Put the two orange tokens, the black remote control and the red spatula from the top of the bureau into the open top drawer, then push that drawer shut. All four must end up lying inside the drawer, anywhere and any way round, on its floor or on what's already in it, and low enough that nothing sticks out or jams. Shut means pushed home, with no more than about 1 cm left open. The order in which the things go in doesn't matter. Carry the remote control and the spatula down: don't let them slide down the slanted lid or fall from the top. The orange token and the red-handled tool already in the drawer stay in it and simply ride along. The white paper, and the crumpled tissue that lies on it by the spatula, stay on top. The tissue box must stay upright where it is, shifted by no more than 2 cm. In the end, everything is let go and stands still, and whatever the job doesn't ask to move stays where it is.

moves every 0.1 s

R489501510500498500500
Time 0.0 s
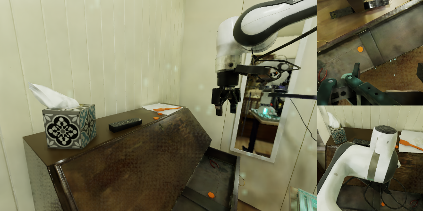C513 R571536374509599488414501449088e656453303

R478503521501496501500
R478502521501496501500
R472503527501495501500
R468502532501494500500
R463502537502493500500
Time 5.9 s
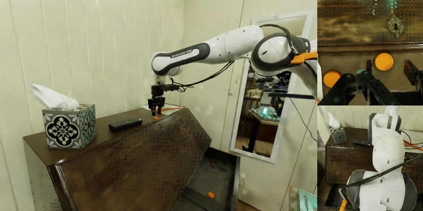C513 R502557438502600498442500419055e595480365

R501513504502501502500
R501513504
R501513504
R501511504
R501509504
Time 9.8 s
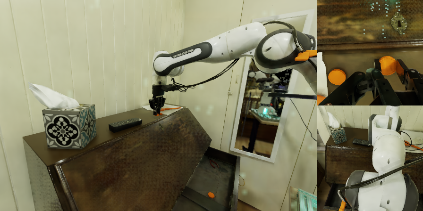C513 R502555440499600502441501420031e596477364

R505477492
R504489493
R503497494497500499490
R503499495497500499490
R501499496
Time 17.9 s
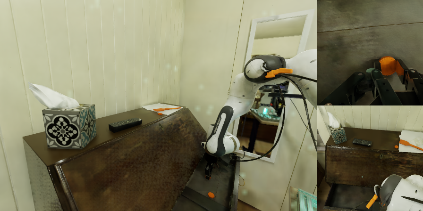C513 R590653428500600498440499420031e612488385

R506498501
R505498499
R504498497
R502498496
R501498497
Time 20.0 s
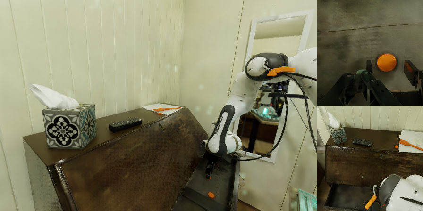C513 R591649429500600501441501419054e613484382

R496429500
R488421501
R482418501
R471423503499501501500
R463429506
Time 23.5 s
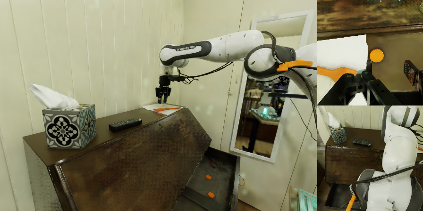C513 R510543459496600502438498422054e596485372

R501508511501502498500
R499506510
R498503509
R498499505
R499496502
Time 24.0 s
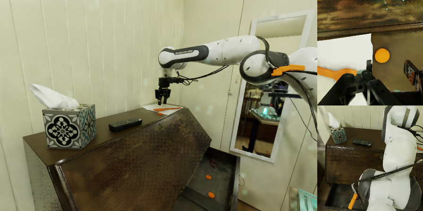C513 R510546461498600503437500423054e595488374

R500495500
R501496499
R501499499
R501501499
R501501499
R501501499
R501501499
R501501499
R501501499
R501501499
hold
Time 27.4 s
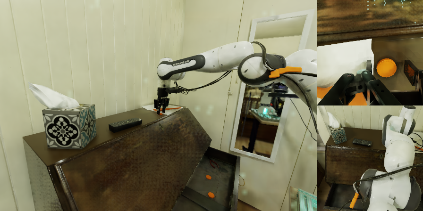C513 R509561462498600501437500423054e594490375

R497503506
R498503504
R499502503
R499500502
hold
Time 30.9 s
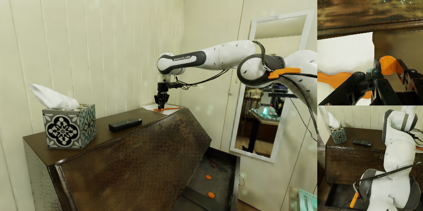C513 R509553463497600503436500423031e594491375

R504490495
R503497496
R503498496
R503498496
R503498497
R503498497
R503498497
R502498497
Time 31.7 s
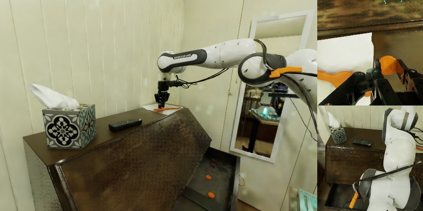C513 R509551462497600502437500423031e594490374

R502499498
hold
hold
hold
hold
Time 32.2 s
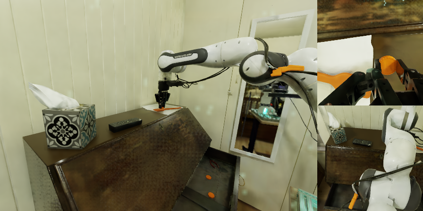C513 R510551462498600502437500423031e595488374

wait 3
R498500501
R498500501
R512501496
R526502491
R528501490
R536503484
R540505480
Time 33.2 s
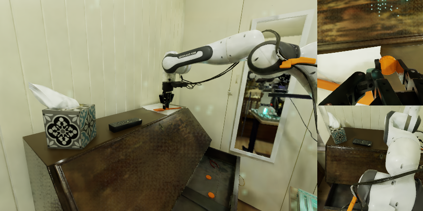C513 R518552461498600503436501423031e600480371

R544510477
R536508480
R536512480
R536516481
R539520481
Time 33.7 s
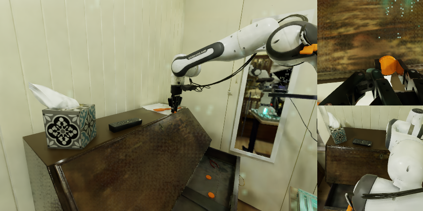C513 R532556457499600502436501423031e609470364

R531516484
R530518485
R530520485
R532524485
R525519488
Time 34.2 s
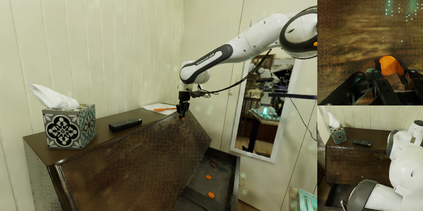C513 R545565453499600502436501423031e615464360

R526520489
R527521489
R530524488
R523518490
R524519490
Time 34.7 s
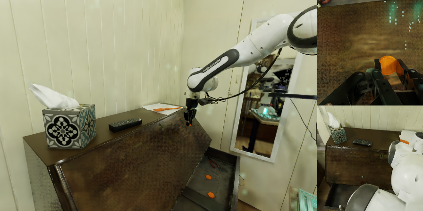C513 R556575449499600501436500423031e619461357

R525520490
R529523490
R522518492
R523518492
R524519492
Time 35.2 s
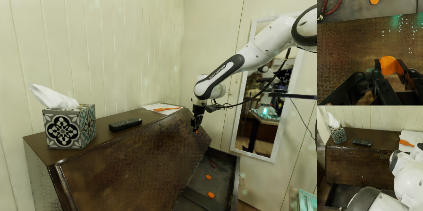C513 R567584446499600501436500423031e621460356

R528523491
R521517493
R523518493
R523519493
R528523493
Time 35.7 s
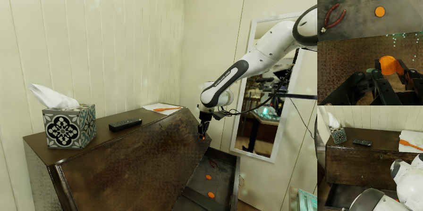C513 R579593443499600501436500423031e623459356

R521518495
R522519495
R523520495
R527524494
R521520497
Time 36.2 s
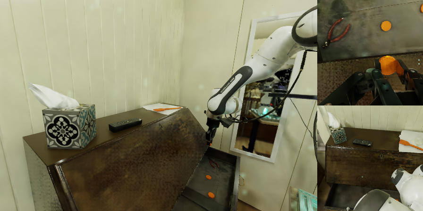C513 R590602439499600501436500423031e625459357

R522522497
R523525498
R526529498
R520525500
R520528501
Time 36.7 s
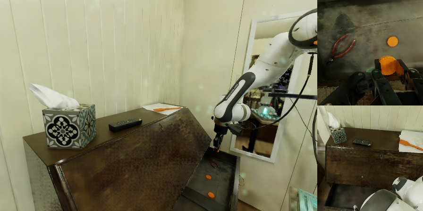C513 R601610436498600501436500423031e627460360

R519532501
R522537501
R516531502
R513535503
R509539504
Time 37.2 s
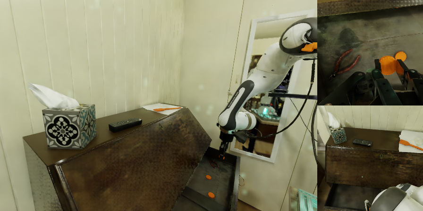C513 R610619434498600501436500423031e627464365

R508545504
R504538505
R500542506
R496544509
R493546511
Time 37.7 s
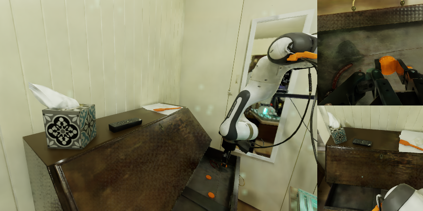C513 R615633431499600501436500423031e627471375

R492543512
R491540513
R491534513
R491529513
R491525513
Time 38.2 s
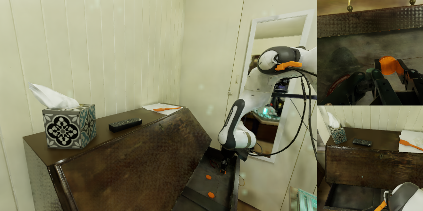C513 R615644431499600501436500423031e626480383

R491521513
R491519512
R491518512
R491518511
R491518511
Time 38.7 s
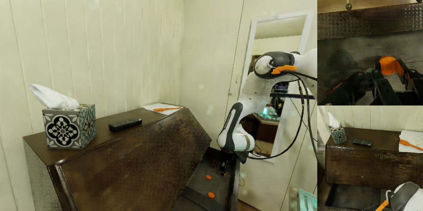C513 R615648432499600501436500423031e625483386

R491515510
R491512510
R491510510
R491508510
R491507510
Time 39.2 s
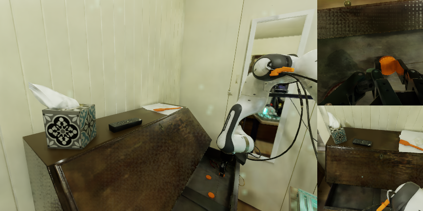C513 R614651433498600501436500423031e625486388

R493507509
R495506506
R498504503
hold
hold
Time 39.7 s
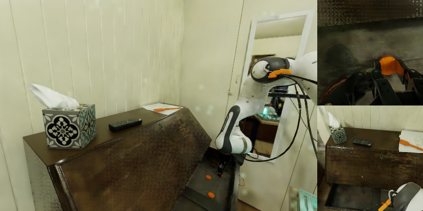C513 R613653435497600502437500423031e626488389

R500498499
R500497499
R500497499
R500498499
R500498499
R500498499
R500498499
R500498499
R500497499500500500526
R500497499500500500526
R500481499500500500526
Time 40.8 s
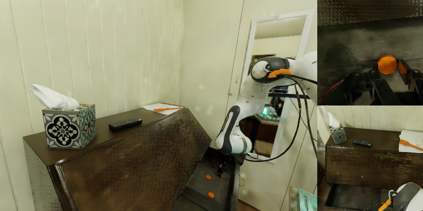C513 R613653435497600502437500423042e626487388

R500465499500500500519
R498444499499500500510
R496428498
R489420501498497499500
R483418503500493499500
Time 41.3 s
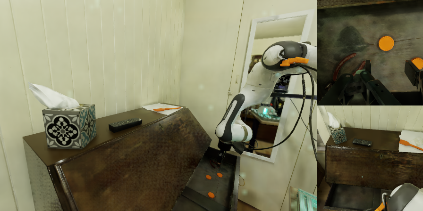C513 R610633439496600504438501422057e627475379

R474424508501487498500
R470431512502483497500
R467439517502480496500
R465444523502479496500
R463447529502479496500
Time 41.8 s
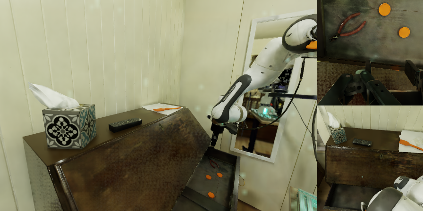C513 R595608446494599509456506410057e627462363

R461449532503479496500
R460450534503479496500
R460450534503479495500
R460450534503479495500
R460450535503479495500
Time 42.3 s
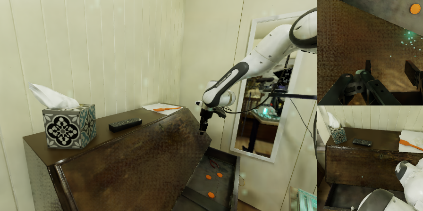C513 R578587458493599514481512403057e625460359

R461450536503479495500
R461451537503479495500
R461452538504479495500
R460454540504479495500
R458457542504479495500
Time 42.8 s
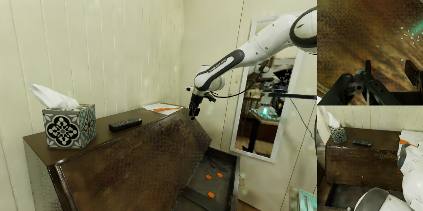C513 R561565468489598518508519402057e623461360

R456460544503480495500
R454462546503480495500
R453464548504480494500
R451466550504480494500
R450468551504480495500
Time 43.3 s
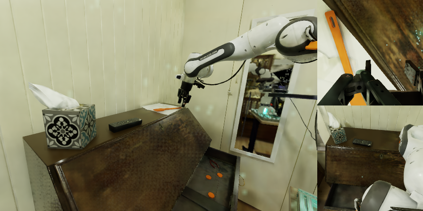C513 R543547480486597521535525410057e618467367

R460478545503485495500
R471489539502489496500
R482498532502493496500
R488502526501496496500
R492503521501497496500
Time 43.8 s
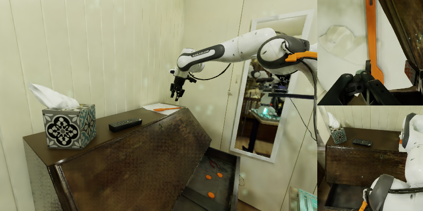C513 R532540489483596522547527416057e612477376

R494502517501498496500
R495502516501498496500
R496502514501498496500
R496502514501499496500
R498504513501500496500
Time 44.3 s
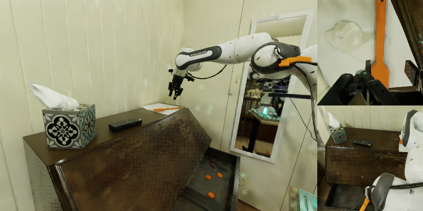C513 R529538491482596522550528418057e610482378

R500506511501500496500
R502507509501501495500
R503508508500501495500
R504507507500501495500
R504507507501501496500
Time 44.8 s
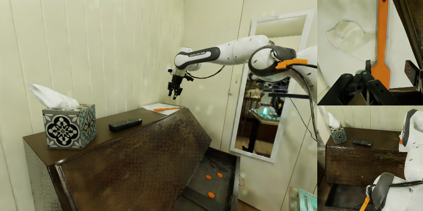C513 R528538492483596521551527419057e608484380

R503506508501502497500
R501503506
R501499503
R500497502
R501496500
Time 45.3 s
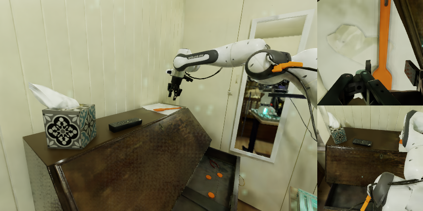C513 R529540494486596522551526418057e607487381

R501498499
hold
R502501499
R501501499
hold
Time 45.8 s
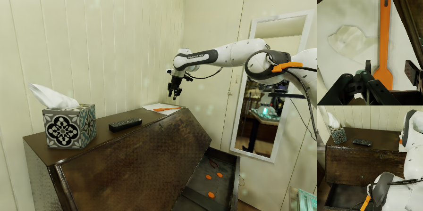C513 R529539494486596523551526418057e607487381

hold
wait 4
R500511501500499500485
R498521504500499500485
R496532507500499500489
R494536511
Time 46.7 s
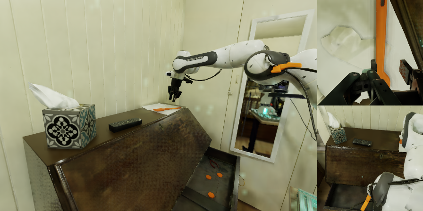C513 R529545493488597521551524417042e606488382

R492535513
R492528512502498501500
R493522511502498501500
R494516510502498502500
R494511510503498502500
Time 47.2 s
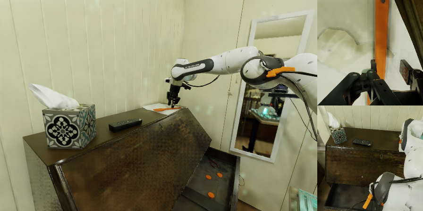C513 R528555495488597519551523417042e605492384

R495509510503498502500
R495509509503498502500
R495510509503498501500
R496510508503498501500
R496510508502499501500
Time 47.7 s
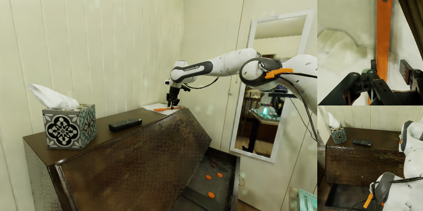C513 R528559496488597520551523417042e605493384

R496506508502499501500
R496503508503499502500
R495501508503499502500
R496500507503499502500
R496500507502499501500
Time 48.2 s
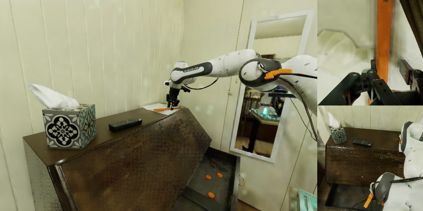C513 R528560496488597520551523417042e605494385

R496500506502499501500
R497501506
R497500505
R498500504
R499499503
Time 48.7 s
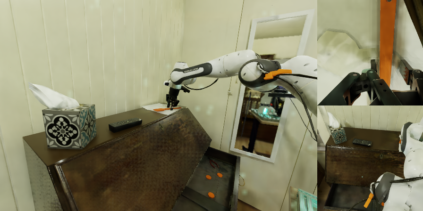C513 R527560497487597521551525418042e605494385

R499499502
hold
hold
hold
hold
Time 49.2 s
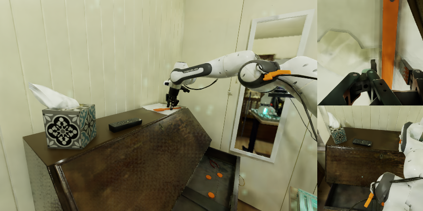C513 R526560498487597522552526418042e605495385

hold
hold
R501500499500500500460
R501500499500500500460
R501500499500500500461
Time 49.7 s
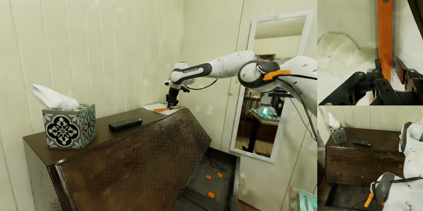C513 R526560498486597522552526418025e605495385

R501500499500500500470
R501501498500500500479
R501501498500500500481
R501501498500500500481
R501501498500500500481
R501501498
R501501498
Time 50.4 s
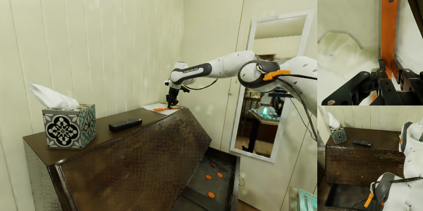C513 R526560498486597522552526418019e605495385

R501501498
R501501498
R502490497
R503480495
R504468494
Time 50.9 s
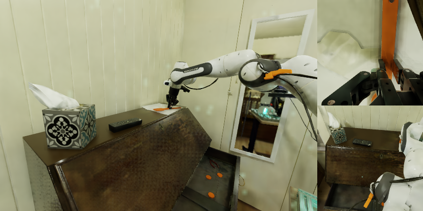C513 R526560498486596523552526419019e605494385

R505458492
R505464492
R504474493
R503486495
R502493496
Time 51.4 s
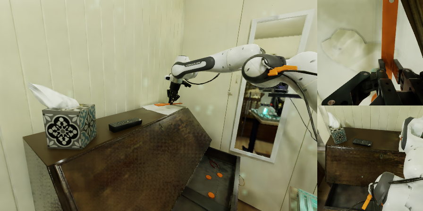C513 R527550497486596524552527419019e606490383

R501496497
R501495497
R500494498
R499494499
R498494500
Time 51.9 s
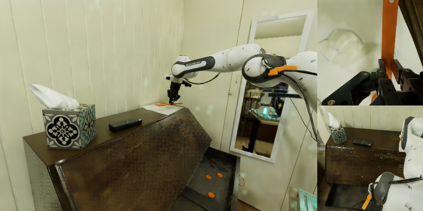C513 R528550496487597523552526419019e606490383

R498496500
R497499500
R498501500
R498502500
R498502501
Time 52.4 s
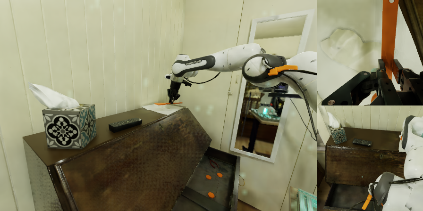C513 R528548496487597522552526418019e606490383

R499502501
R499502501
R499502501
R499502501
R499502501
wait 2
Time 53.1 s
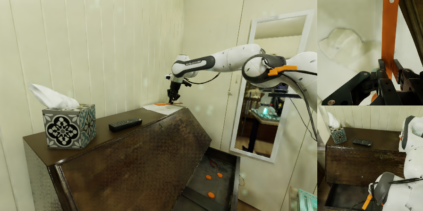C513 R528549496487597522552525418019e606490383

hold
R499499502
hold
hold
hold
hold
